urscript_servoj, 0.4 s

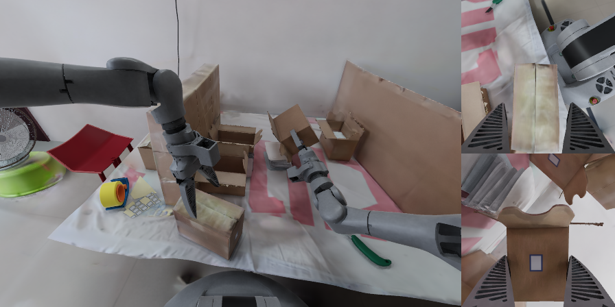R joints -6 -50 -89 -85 -52 -56 -7, 756 -288 192, 100 -2 0, 1 64 77, 114. L joints -53 57 107 -121 -27 32 -69, 408 101 209, -11 -23 -97, -90 44 0, 119. Base. Camera 45 26 669, 79 0 -62, 1 -100 1
servoj([-0.1088, -0.8660, -1.5533, -1.4859, -0.9107, -0.9687, -0.1141]) # right
rq_move(13) # right
servoj([-0.9170, 0.9964, 1.8706, -2.1053, -0.4633, 0.5498, -1.2025]) # left
rq_move(3) # left
set_base([0.000, 0.000, 0.0000])

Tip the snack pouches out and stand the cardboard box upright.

servoj([-0.1453, -0.9795, -1.4078, -1.6576, -0.7187, -0.8858, -0.2045]) # right
rq_move(91) # right
set_base([0.000, 0.000, 0.0004])
